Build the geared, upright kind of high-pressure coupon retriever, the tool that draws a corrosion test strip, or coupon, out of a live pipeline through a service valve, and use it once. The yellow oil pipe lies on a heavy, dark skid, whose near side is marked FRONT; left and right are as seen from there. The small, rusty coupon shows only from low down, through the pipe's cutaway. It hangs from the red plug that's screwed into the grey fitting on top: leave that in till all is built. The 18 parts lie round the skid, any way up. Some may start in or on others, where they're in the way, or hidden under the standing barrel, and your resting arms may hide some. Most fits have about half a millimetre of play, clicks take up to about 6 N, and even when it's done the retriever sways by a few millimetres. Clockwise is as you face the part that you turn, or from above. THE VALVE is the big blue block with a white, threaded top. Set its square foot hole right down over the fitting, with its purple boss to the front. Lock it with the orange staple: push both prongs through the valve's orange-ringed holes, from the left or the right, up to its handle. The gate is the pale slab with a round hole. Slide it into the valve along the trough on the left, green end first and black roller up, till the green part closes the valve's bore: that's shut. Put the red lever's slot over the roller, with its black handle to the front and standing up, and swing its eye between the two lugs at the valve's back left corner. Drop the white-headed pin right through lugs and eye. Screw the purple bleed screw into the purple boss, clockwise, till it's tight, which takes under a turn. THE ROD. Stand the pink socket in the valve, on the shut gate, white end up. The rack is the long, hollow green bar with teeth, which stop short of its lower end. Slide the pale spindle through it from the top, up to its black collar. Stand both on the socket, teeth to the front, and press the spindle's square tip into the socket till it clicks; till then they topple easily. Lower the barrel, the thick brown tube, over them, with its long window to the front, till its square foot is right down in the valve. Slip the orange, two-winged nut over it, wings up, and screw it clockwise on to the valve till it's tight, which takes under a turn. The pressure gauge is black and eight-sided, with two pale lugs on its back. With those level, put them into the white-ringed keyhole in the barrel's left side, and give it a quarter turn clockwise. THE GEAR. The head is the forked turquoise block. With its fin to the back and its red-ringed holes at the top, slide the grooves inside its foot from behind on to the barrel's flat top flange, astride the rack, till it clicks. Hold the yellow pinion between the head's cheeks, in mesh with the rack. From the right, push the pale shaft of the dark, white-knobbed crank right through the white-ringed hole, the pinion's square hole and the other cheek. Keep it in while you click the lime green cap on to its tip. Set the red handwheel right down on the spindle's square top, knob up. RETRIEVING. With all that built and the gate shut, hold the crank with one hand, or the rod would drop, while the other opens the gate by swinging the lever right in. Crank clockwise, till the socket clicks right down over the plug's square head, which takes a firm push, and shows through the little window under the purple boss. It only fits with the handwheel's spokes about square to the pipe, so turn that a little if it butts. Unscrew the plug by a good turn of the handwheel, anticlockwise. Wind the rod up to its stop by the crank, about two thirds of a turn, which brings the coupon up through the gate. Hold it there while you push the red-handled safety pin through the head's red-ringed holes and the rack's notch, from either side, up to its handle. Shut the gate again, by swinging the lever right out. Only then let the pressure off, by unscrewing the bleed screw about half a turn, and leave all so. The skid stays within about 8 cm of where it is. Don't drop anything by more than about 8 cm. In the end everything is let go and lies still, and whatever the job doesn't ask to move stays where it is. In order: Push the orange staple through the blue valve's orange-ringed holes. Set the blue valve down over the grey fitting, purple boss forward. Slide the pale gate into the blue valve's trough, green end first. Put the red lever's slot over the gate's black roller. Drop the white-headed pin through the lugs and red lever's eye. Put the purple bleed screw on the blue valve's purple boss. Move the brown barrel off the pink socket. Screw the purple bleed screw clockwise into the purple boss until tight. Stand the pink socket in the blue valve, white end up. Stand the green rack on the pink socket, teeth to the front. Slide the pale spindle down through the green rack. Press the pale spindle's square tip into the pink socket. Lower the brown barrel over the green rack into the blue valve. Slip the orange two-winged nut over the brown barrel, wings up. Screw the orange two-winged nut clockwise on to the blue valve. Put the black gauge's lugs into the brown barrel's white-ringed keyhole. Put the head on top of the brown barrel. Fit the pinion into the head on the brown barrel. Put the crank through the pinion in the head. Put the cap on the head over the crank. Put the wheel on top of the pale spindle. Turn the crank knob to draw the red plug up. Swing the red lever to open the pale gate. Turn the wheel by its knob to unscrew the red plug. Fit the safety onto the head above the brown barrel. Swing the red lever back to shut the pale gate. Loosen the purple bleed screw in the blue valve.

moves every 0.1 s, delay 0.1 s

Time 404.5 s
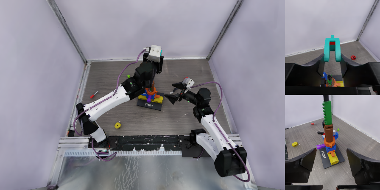C560 R531678360418497557557498582088 L512633384531499595595499469042

L495503504500497501490
L498503502
L500503500
L501503499
L502503499
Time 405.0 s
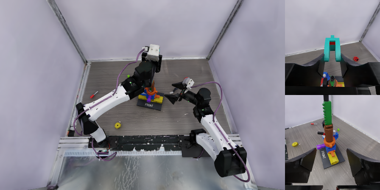C560 R531678360418497557557498582088 L509633386526499596596499474042

L502502499
L502501499
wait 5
L501506499
L500511498
L499517498
